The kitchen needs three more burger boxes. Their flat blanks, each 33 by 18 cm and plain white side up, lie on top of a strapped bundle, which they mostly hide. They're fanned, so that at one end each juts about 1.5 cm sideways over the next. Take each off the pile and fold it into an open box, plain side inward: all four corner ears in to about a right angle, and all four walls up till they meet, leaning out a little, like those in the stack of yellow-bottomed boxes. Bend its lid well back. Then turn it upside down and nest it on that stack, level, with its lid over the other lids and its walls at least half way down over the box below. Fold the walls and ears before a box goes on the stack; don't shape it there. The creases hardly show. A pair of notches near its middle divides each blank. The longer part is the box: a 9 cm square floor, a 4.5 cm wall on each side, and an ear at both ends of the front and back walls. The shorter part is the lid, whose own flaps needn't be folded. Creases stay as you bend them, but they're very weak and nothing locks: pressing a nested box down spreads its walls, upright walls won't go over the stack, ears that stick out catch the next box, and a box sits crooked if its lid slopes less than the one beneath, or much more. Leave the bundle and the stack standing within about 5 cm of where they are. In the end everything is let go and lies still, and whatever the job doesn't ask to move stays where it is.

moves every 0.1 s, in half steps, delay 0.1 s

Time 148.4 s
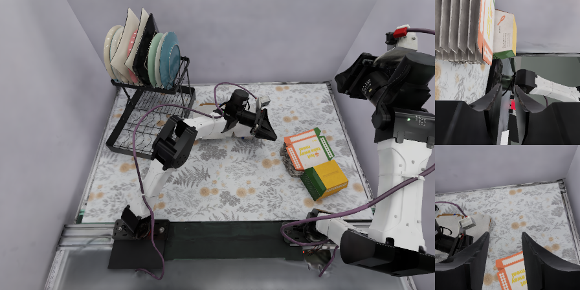C558 R584605373495524597598518500038 L552675367594517470512402482015

L501512502
L501510502
L501510502
L501510502
R500500500499508534500 L482500497500496500500
R500500500498516571500 L461492493504490499500
R500500500498522602500 L436478488507486497500
R497498500497526623500 L421442492517480492500
R490494500499520614500 L433408506527480483500
R484490500501518610500 L432394509535478480500
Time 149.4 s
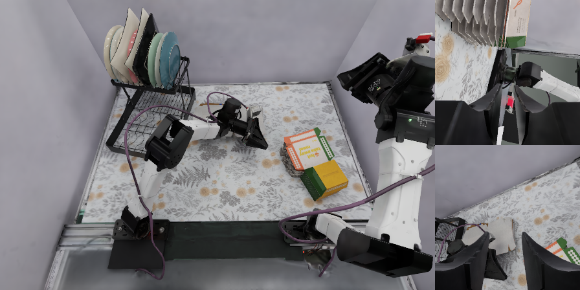C558 R586607373498525597583555487038 L542681362594521473519402489015

R484486500502516604500 L431406504535478482500
R486486499502516601500 L422428496528476487500
R477496498503512577500 L419432499527476489500
R466506499502506553500 L418430500528474487500
R458514498502502532500 L419430499528474487500
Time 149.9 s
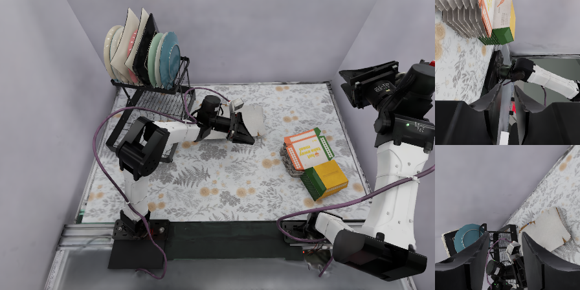C558 R584608373496524597541589479038 L528669360597518486515403479015

R447520502502502522500 L417432495528474487500
R443532503503504516500 L417436495528476487500
R444538504500506513500 L417440495527476489500
R444542504500508513500 L415444494528476490509
R445542506500510513500 L414446492527476491509
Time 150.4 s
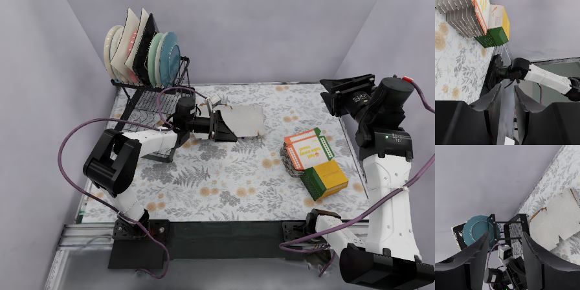C558 R572615372491525596532592479038 L511660358599514500514405471017

R444548507500512513500 L413448491527476491507
R444548507501512514500 L413452491524476491510
R445546508503514513500 L413458488522476492509
R448544509503514513500 L412462484522478492507
R446542510504516515500 L412462481522480492510
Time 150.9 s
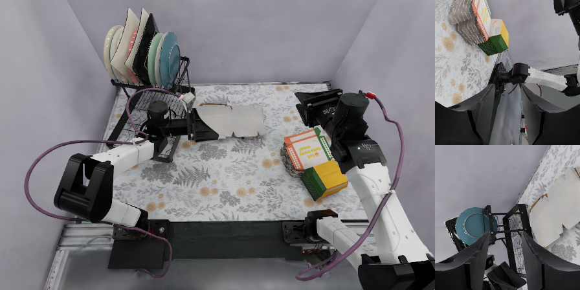C558 R557628371488527595528593477038 L494652356598510517515408463033

R446540510504516515500 L413462478521480494510
R446542510504516515500 L414462477521482494507
R470526511504516512500 L444474481515488496500
R470532514502516512500 L446480482512490496509
R463536515502514512500 L446486482509490495509
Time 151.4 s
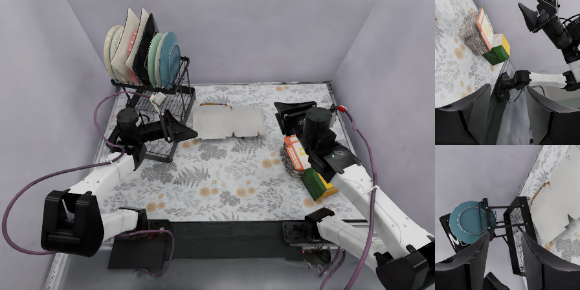C558 R544637371489527596523594476038 L479645354595503530517413454044

R442550511500510513500 L432486480509486495507
R455542508498508510500 L449484485509490495500
R461540509499512511500 L462480482509494495500
R459534510502512512500 L469486484506496498500
R441548507501510514500 L462490485505492496500
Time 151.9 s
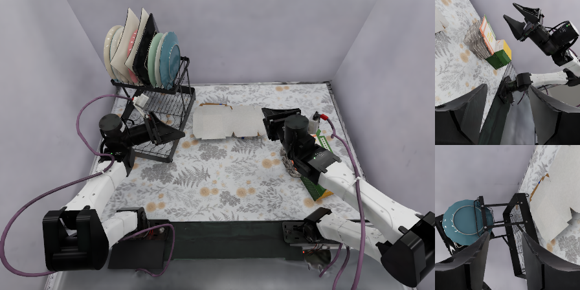C558 R535645371489527596519595475038 L469642352593500536519415451052

R458544506498510510500 L468490490505492496500
R459542507499512511500 L484496490
R458536508502512512500 L495500494
R441550507500510513500 L497500497
R457548504499508508500
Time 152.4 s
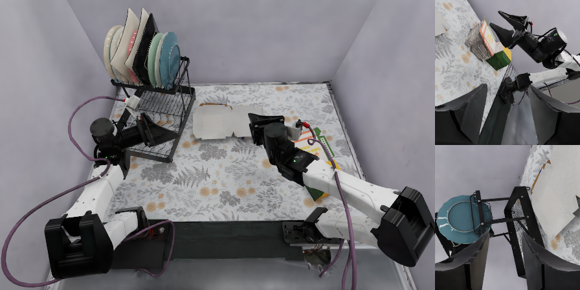C558 R523653372489527596514596474038 L465640350592498538519416449052

R460544504500510510500
R457538504502510512500
R441550504500510513500
R456544502499508508500
R460534504500510510500
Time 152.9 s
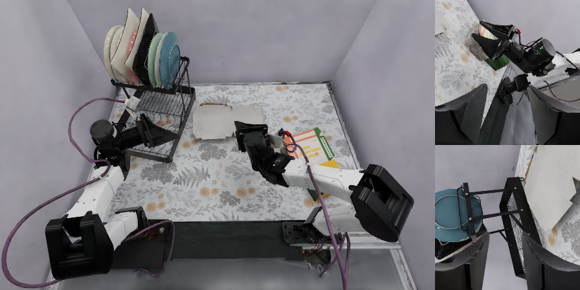C558 R512664371488529595511595472038 L465640350592497539518416450052

R465518508503510513500
R459520507503510513500
R457522507502508512500
R466504509503508510500
R470492511504508512500
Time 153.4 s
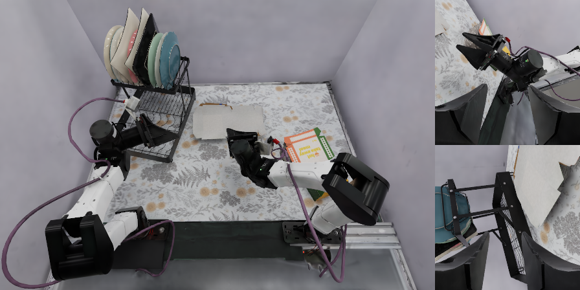C558 R506673371489531595509595470038 L465640350592497539519416449052

R475488510506506511500
R476494509505506509500
R477500506502506506500
R477500506502506506500
R475498507502506506500
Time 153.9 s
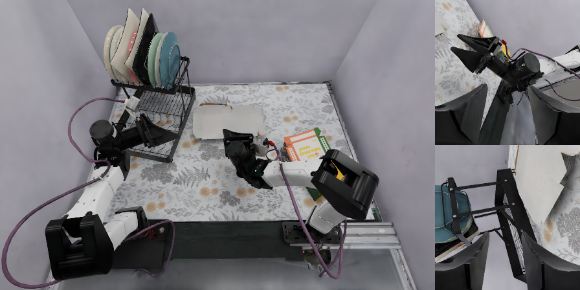C558 R502675371489529595505596471038 L465640350592497539519416449052

R478498508502506506500
R482496507501506504500
R487494506501506504500
R489490506503504503500
R492492506
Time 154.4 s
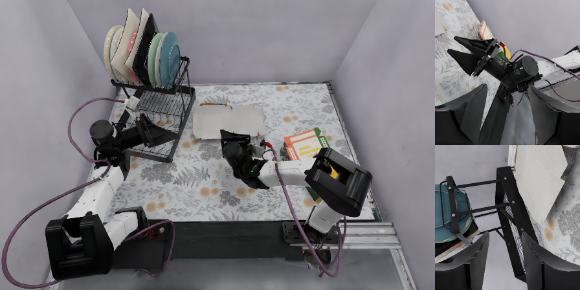C558 R500676371489529595503596471038 L465640350592497539519416449052

R492494506
R492494506
R494496505
R494496502
hold
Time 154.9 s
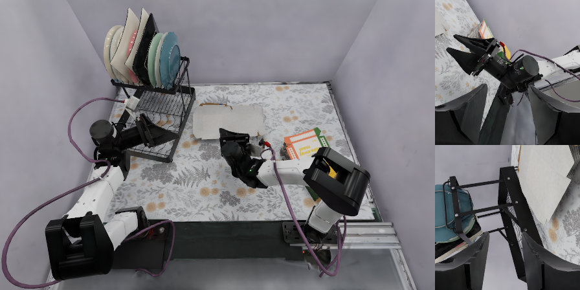C558 R499674372489528595502596472038 L465640350592497539519416449052

R502506499
R503508500
R502508499
R502506499
R502504499
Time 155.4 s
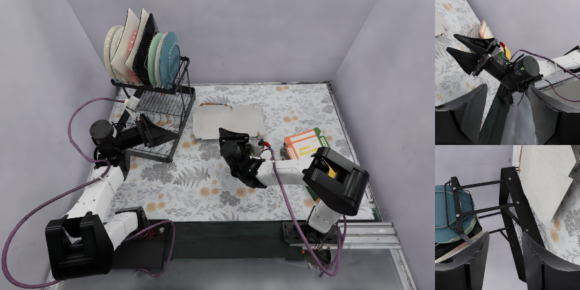C558 R499674372490528596501596472038 L465640350592497539519416449052

hold
hold
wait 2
R486516501
R471534503
R453556505
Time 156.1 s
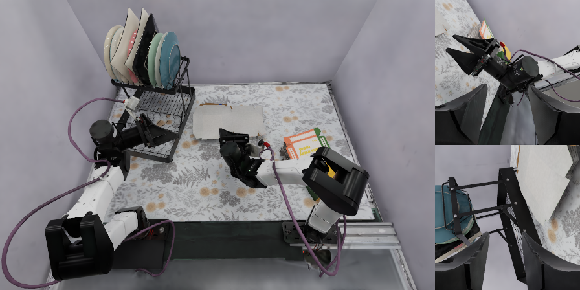C558 R499676372490529595503596471038 L465640350592497539519416449052

R443562505
R448544509505502509500
R450538512507504512500
R451536516509504514500
R459532516507504512500
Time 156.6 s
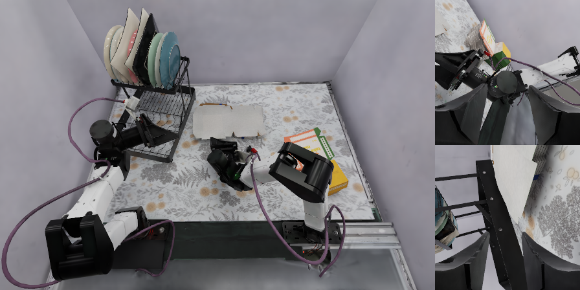C558 R489691372491532594507595469038 L465640350592497539519416449052

R464536519506502511500
R472530523508502509500
R478512523508502509500
R487506531508502509500
R496498537506502508500
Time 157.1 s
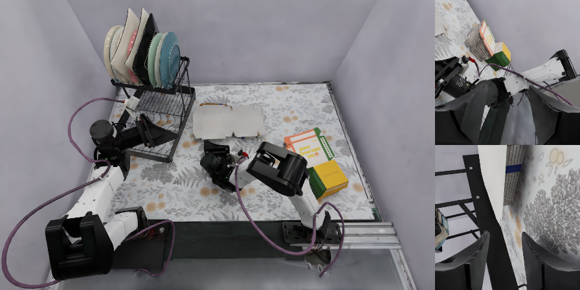C558 R483701375490531595505595469038 L465640350592497539519416449052

R499492537506502508500
R500492538504502505500
R503492536
R498490532
R498496530
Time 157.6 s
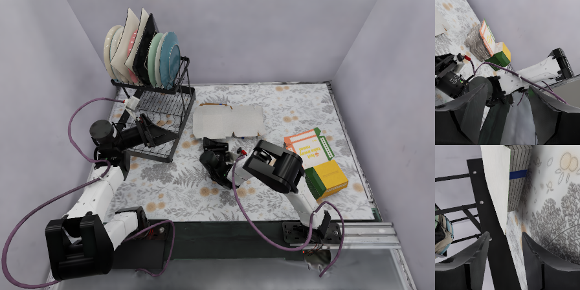C558 R482701380492529595501596471038 L465640350592497539519416449052

R499500521
R499504521
R500502523
R500502523
R501502520500496497494
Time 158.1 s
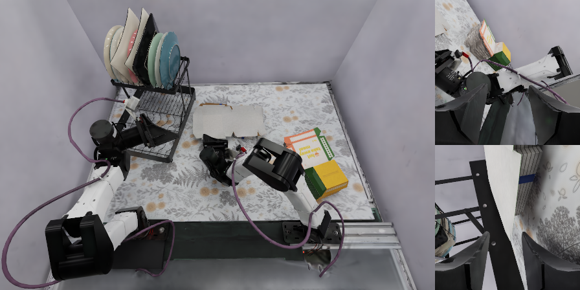C558 R481700383492528596500596472038 L465640350592497539519416449052

R501502514500496497494
R500504510499494498489
R501502507499496498489
R501500507500496500489
R502500509500496500489
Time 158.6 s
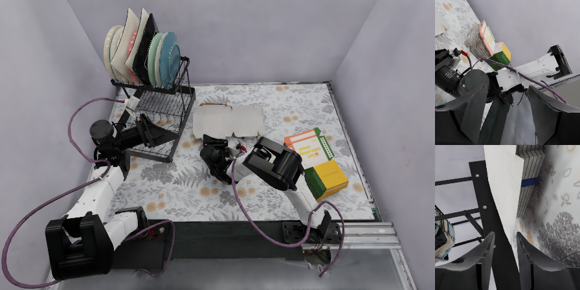C558 R481700384491528595501596472024 L465640350592497539519416449052

R502500509500496500489
R501500507500498500490
R498498501500498500492
R497500497501500502494
R497498497501500502495
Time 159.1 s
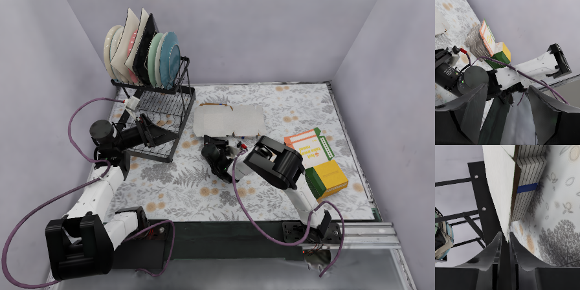C558 R482700385490529595502596471006 L465640350592497539519416449052

hold
hold
hold
hold
hold
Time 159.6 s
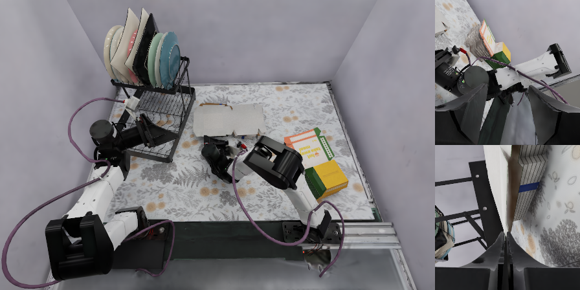C558 R482700385490528595502596472002 L465640350592497539519416449052

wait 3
R503486503
R502470506
R502444512
R499418514
R496388521
R497368528
R500386526
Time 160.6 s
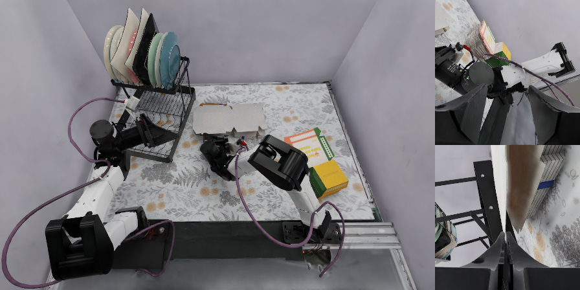C558 R481693386490529595502596471002 L465640350592497539519416449052

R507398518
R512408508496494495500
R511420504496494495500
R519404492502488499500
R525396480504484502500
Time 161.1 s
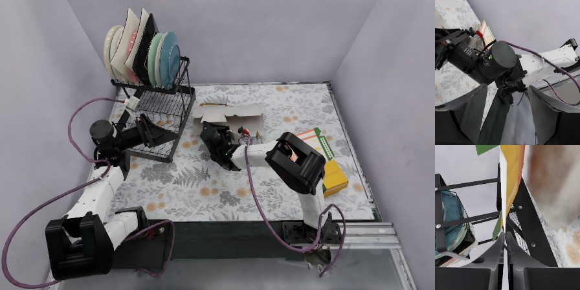C558 R483678389490528595501596472001 L465640350592497539519416449052

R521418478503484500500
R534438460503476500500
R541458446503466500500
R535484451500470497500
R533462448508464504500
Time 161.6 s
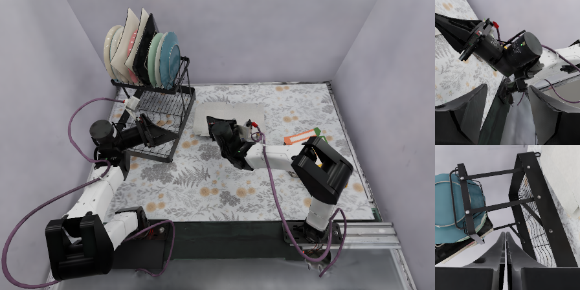C558 R488666384480526594503596474000 L465640350592497539519416449052

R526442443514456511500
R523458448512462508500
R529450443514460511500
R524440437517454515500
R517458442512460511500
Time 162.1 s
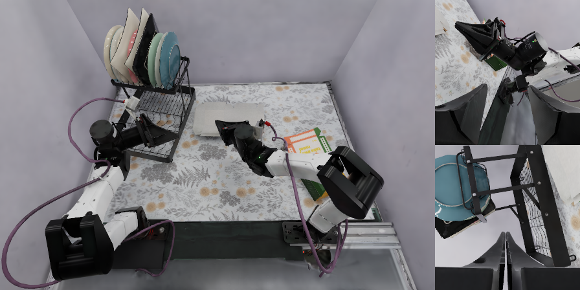C558 R496662376463522590504597478000 L465640350592497539519416449052

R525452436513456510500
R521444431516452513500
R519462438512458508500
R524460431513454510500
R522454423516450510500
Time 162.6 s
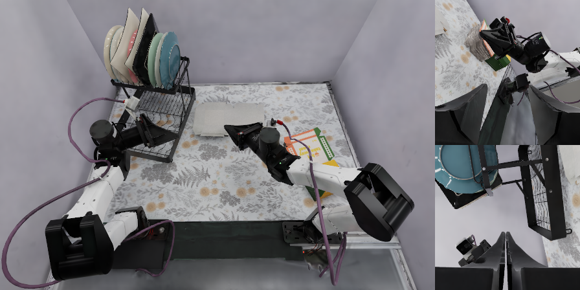C558 R503656368444515582502599483000 L465640350592497539519416449052

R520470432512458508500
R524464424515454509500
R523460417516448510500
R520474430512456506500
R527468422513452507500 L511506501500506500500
